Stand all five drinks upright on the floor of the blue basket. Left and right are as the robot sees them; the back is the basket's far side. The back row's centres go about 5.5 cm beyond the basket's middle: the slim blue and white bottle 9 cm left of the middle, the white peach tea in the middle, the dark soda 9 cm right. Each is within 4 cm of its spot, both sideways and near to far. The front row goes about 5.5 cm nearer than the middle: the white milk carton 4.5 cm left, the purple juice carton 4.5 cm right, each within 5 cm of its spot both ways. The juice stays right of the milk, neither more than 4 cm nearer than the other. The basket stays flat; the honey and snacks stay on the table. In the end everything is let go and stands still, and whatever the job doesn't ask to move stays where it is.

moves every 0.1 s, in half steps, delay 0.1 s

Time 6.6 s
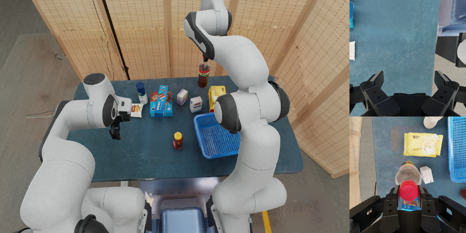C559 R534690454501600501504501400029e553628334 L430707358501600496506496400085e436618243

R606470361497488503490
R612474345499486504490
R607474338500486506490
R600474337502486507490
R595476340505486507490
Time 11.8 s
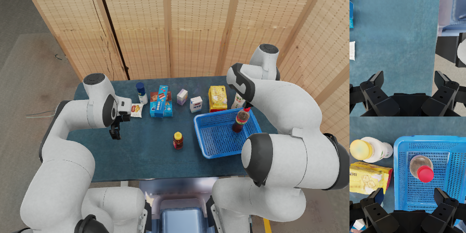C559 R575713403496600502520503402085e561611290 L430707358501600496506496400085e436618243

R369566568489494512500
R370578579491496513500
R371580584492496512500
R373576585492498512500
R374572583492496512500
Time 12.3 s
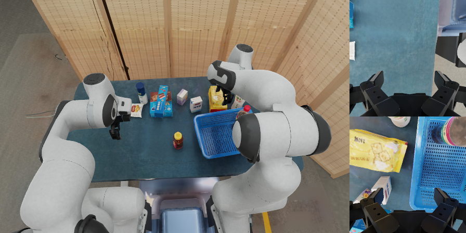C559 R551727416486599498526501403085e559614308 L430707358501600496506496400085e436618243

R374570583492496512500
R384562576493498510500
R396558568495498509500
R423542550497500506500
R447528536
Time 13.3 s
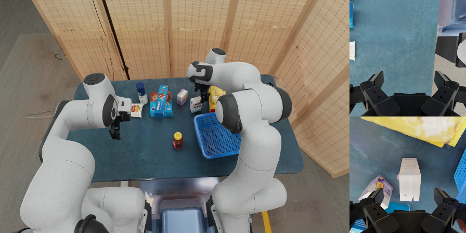C559 R526748434477597493531500405085e553628335 L430707358501600496506496400085e436618243

R488474492
R490476491
R491480489
R497486489
R502492489
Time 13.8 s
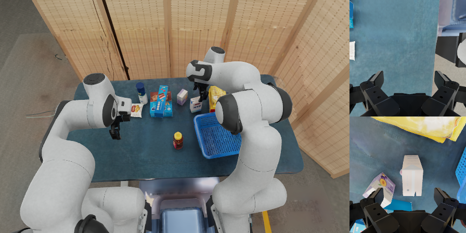C559 R524746434477597494529501404085e553628334 L430707358501600496506496400085e436618243

R507500490
R507504493
R507506493
R507504495
R507502498
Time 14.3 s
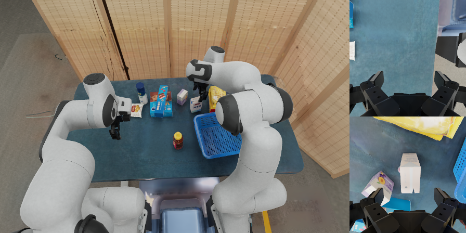C559 R524745433477597493529500404085e553627334 L430707358501600496506496400085e436618243

R506500500
R504498501
R504498501
hold
hold
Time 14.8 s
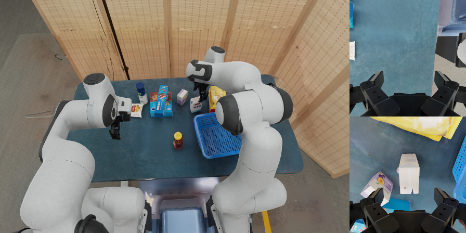C559 R524745433477597493529500404085e553627333 L430707358501600496506496400085e436618243

hold
hold
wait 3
R497518500499498501500
R494536500
R492558500
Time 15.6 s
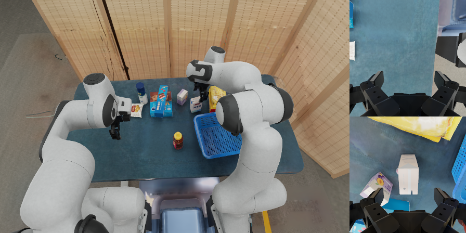C559 R525745432478597493529499404085e553627334 L430707358501600496506496400085e436618243

R487576502
R485580505500496503500
R485574508502496504500
R486560509502494504500
R489548512502496504500
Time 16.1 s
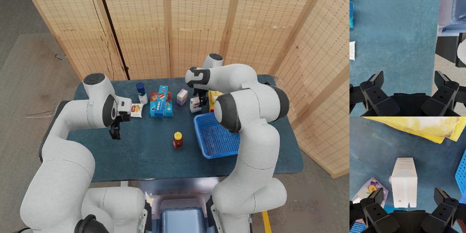C559 R525756431479597492529499404085e552630337 L430707358501600496506496400085e436618243

R489530512502496504500
R489518512502496504500
R488514513502496504460
R488512513503496505460
R488512513503496505460
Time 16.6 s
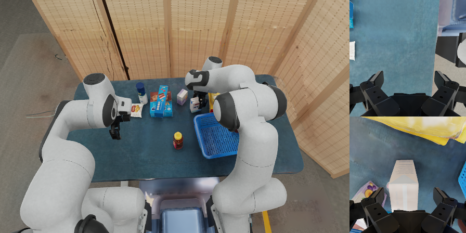C559 R525760431479597492529498404074e552631339 L430707358501600496506496400085e436618243

R489514512502496504460
R488514511500496506460
R491514508499498504460
R491514508499498504463
R491514508499498504463
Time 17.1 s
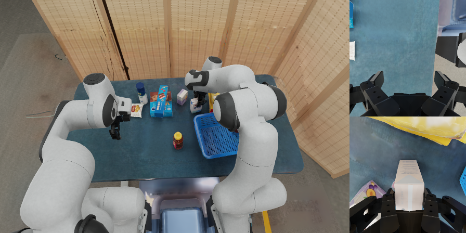C559 R524760431479598493530500405037e552631339 L430707358501600496506496400085e436618243

R491514508499498504463
R491514508
R491490508
R491468508
R492422506
R492376503
R497346495499494504490
R505332486500490503490
R515348468499482501490
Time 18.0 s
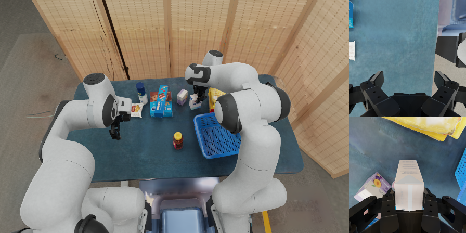C559 R523744432477597492533500406037e553627333 L430707358501600496506496400085e436618243

R523370453500474500490
R532398440499466499490
R538420427499460499490
R542440414499454499490
R544452405499450499490
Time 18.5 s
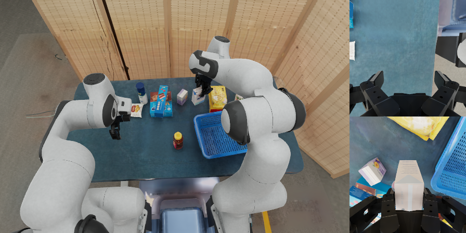C559 R527727425478597488549501413037e555620322 L430707358501600496506496400085e436618243

R549462394500444497490
R552470385500440497490
R554478377500436497490
R557482371500434497490
R558488369501432499490
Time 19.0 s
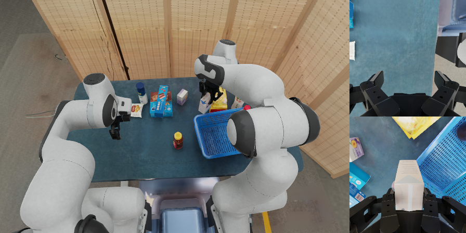C559 R536724408484597481578500437037e557615310 L430707358501600496506496400085e436618243

R561490369501432499490
R560498373501434499490
R558502378501436499490
R555514385501438499490
R552524394503442500490
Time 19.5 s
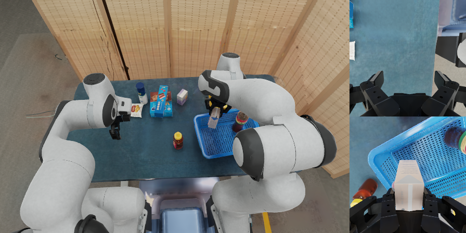C559 R545727386494597475597500476037e557611296 L430707358501600496506496400085e436618243

R549542407504448501490
R545554417506452500490
R537570431506460500490
R529580443506466500490
R521584462503476500490
